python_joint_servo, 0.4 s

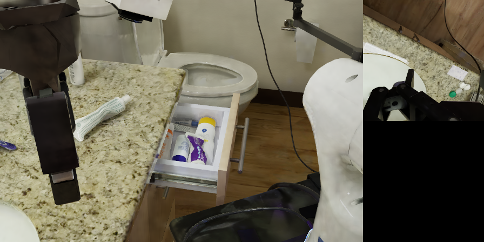R joints 1 -34 -8 -136 6 103 -6, 18 373 318, -19 0 -98, -98 5 19, 88. Camera -308 380 610, 75 -28 -60, -35 -93 0
arm.servo_j([0.016, -0.589, -0.147, -2.373, 0.108, 1.792, -0.107])
arm.gripper.move(0.088)

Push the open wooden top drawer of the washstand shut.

arm.servo_j([-0.092, -0.509, -0.229, -2.395, 0.132, 1.879, 0.023])
